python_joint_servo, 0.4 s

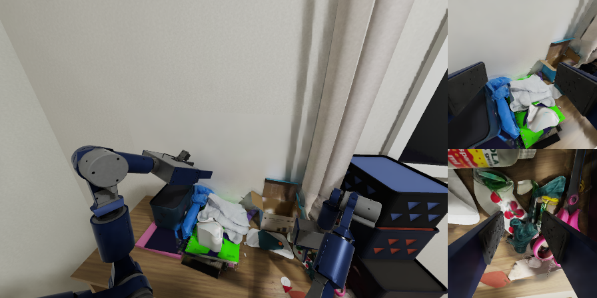R joints -68 119 116 -120 -43 118 -26, 449 -327 25, 4 -5 -100, -28 -96 4, 45. L joints -127 -126 121 -125 11 114 6, 564 84 333, 68 -53 -50, -61 -79 -1, 85. Torso joints 444. Base. Camera 106 0 621, 91 0 -41, 0 -100 1
right.servo_j([-1.180, 2.080, 2.020, -2.091, -0.751, 2.060, -0.462])
right.gripper.move(0.045)
left.servo_j([-2.209, -2.198, 2.107, -2.187, 0.186, 1.985, 0.102])
left.gripper.move(0.085)
torso.move(0.444)
base.move(0.000, 0.000, 0.000)

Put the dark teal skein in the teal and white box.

right.servo_j([-1.193, 2.080, 2.024, -2.085, -0.739, 2.044, -0.455])
right.gripper.move(0.044)
left.gripper.move(0.086)
